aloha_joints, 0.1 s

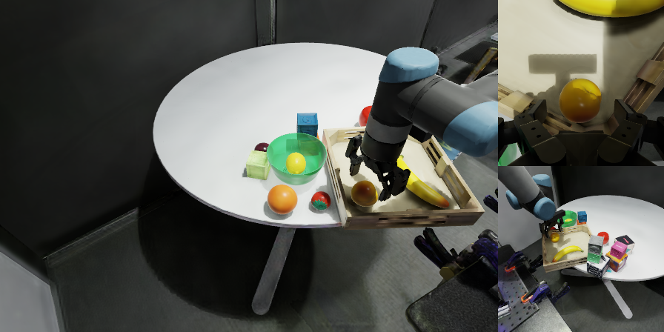R joints -177 -67 132 -156 -90 89, 426 157 68, 1 0 -100, -100 -6 -1, 81. Camera 142 553 587, 65 -26 -71, -44 -89 -8
[-3.091, -1.165, 2.306, -2.718, -1.568, 1.561, 0.95]

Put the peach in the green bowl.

[-3.092, -1.088, 2.312, -2.797, -1.568, 1.559, 0.95]
